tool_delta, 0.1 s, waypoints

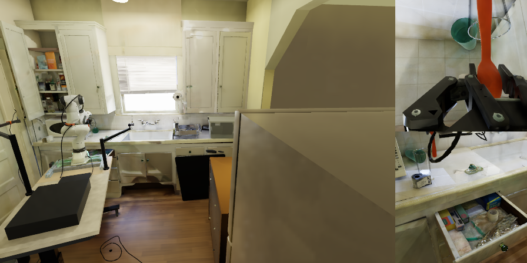R -1521 640 2486, -25 60 76, -96 -8 -25, 30. Camera 1070, 0 30 95, 100 0 0

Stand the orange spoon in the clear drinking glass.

R480519503496493490470
